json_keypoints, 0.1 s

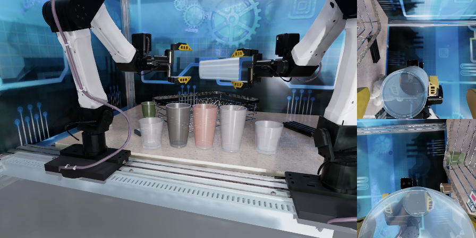R 342 -54 251, 41 91 -6, -4 -4 -100, 80. L 340 115 268, 53 -85 -3, 1 -2 100, 93. Camera -508 -101 294, 92 28 -27, 29 -96 0
{"right": {"points": [292.8, -163.7, 258.1, 343.6, -52.2, 301.6, 339.7, -56.5, 201.2]}, "left": {"points": [277.1, 216.4, 271.4, 341.2, 113.2, 324.7, 339.8, 115.9, 211.7]}}

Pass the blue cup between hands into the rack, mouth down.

{"right": {"points": [296.9, -161.5, 265.4, 349.0, -52.9, 293.5, 348.2, -53.5, 234.1]}, "left": {"points": [276.9, 213.9, 272.8, 337.3, 110.2, 329.4, 337.9, 110.5, 216.4]}}
